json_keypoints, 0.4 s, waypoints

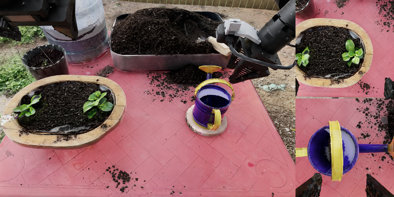R 362 -192 174, 10 41 -91, 99 -16 4, 50. L 276 176 321, 49 -1 -87, 0 -100 1, 94. Camera -7 2 470, 69 2 -73, 2 -100 -1
{"right": {"points": [349.5, -241.4, 283.1, 327.3, -186.5, 172.9, 396.8, -197.8, 175.8]}, "left": {"points": [218.1, 177.2, 426.0, 276.6, 119.3, 321.7, 276.1, 233.3, 320.4]}}

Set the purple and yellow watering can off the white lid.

{"right": {"points": [349.4, -234.7, 281.7, 320.3, -176.0, 175.4, 389.1, -183.3, 175.0]}}
